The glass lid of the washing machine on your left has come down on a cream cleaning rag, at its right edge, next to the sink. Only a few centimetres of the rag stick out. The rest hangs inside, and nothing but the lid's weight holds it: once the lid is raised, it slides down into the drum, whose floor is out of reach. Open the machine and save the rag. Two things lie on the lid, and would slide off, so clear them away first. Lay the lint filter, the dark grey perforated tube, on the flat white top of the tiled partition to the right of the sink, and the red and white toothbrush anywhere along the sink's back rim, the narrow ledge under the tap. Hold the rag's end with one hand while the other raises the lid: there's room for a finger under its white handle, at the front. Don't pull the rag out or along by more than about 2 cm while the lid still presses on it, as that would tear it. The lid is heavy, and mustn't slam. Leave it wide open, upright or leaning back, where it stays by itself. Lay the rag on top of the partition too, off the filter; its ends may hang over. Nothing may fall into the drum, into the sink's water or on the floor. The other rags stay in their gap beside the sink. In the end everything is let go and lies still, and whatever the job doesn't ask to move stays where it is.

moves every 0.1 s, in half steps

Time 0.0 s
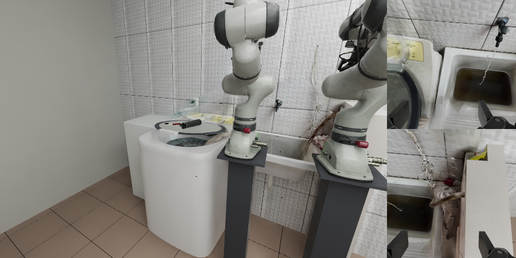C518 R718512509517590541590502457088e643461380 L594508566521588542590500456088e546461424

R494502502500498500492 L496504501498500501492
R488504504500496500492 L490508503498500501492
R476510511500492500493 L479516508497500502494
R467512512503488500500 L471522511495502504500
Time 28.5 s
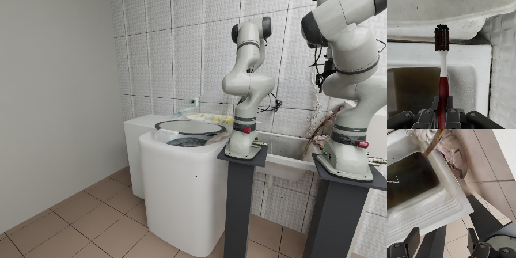C518 R688532506500600500554500416064e616458411 L618598600519593531550464579012e580449526

L550530540511502494490
L544536542510500493490
Re491506504 L548534544510500493490
Re491506504 L549534546511500494490
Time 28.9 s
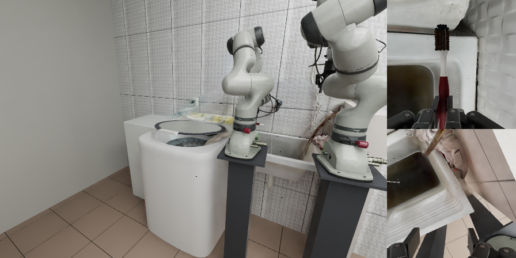C518 R688532506500600500554500416064e616458411 L626604607523590536548457576012e577459539

L549536543509500496490
L549534543508498494490
L546532546511498494490
L538534541509500496490
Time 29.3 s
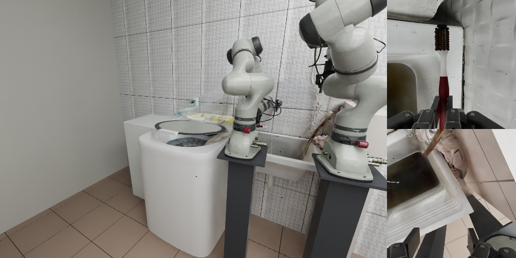C518 R688532506500600500554500416064e615458411 L637613616526587542546450573012e579472549

L535534534506500495490
L522516523
L514512522504500499490
L513518518
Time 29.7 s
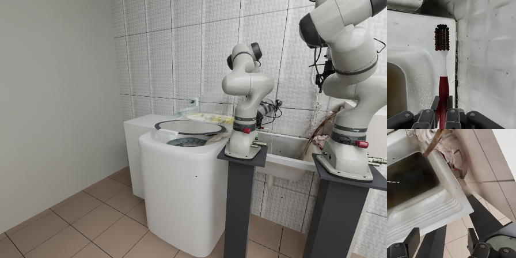C518 R688532506500600500554500416064e615458411 L642618620528585544546448572012e581479553

L512520516e521518505
L506518515
L504510512
L504512512
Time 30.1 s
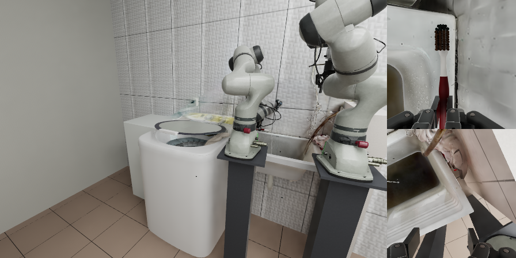C518 R688532506500600500554500416064e615458411 L643622622528585544546448572012e584483554

L503510510
L504510509
L504508509
L506510511
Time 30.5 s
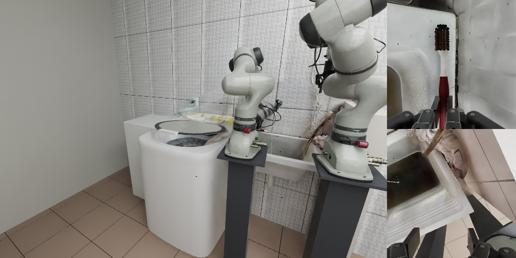C518 R688532506500600500554500416064e615458411 L644624623528585544546448572012e585485555

L503510508
L502506509
L500502507e512498496
L502498506e512496496
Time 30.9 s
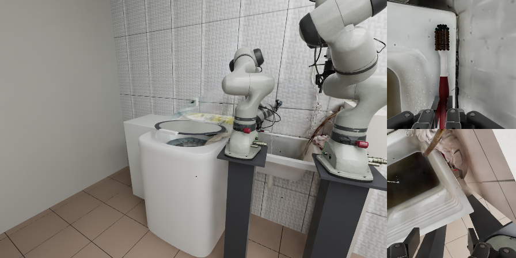C518 R688532506500600500554500416064e615458411 L644625624528585544546448572012e585486555

hold
hold
L497496502
hold
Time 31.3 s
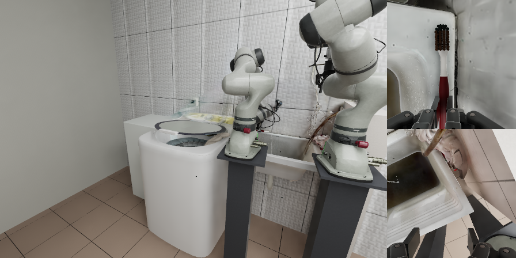C518 R688532506500600500554500416064e615458411 L644625624528585545546447572012e586486555

hold
hold
hold
L500498500502500499514
L499496498502500499514
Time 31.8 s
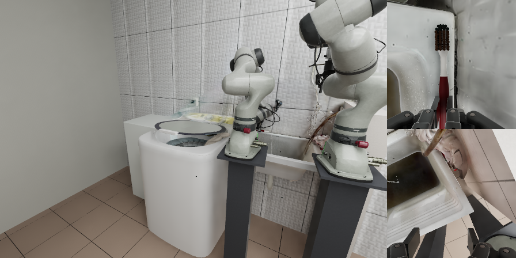C518 R688532506500600500554500416064e615458411 L644625624528585545546447572012e586486555

L499496498502500499514
L499496498500500500505
L500490497
L498486494
